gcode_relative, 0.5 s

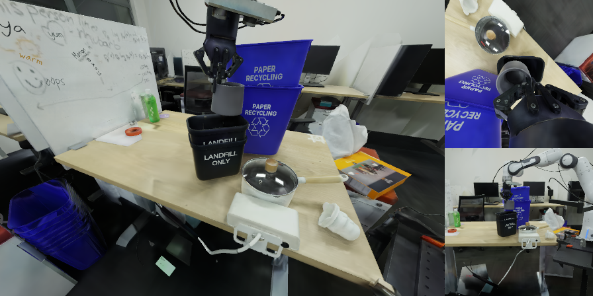R 685 184 317, 5 11 -99, 35 93 12, 9. Camera 331 448 396, 65 -54 -53, -63 -78 2

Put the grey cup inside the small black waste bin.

G91 G1 X2.5 Y1.4 Z-0.1 A-0.2 B-0.3 C-0.2 S0.2
